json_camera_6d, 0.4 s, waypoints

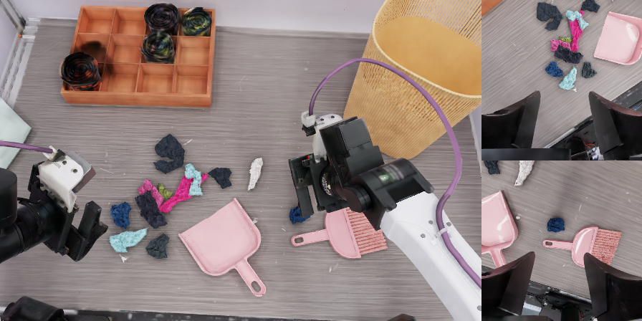R 146 64 762, -19 -2 98, 95 -26 18, 72. L -253 86 678, 43 -26 86, 80 55 -23, 70. Camera 863, 2 -40 -92
{"right": {"position": [0.146, 0.064, 0.762], "rotation": [-0.251, -0.966, -0.067, 0.949, -0.259, 0.181], "gripper": 0.072}, "left": {"position": [-0.253, 0.086, 0.678], "rotation": [0.416, -0.789, -0.452, 0.799, 0.555, -0.233], "gripper": 0.070}}

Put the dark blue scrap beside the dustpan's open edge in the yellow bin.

{"right": {"position": [0.127, 0.100, 0.825], "rotation": [-0.244, -0.970, 0.024, 0.963, -0.239, 0.124], "gripper": 0.072}, "left": {"position": [-0.253, 0.086, 0.678], "rotation": [0.415, -0.789, -0.452, 0.798, 0.555, -0.235], "gripper": 0.070}}
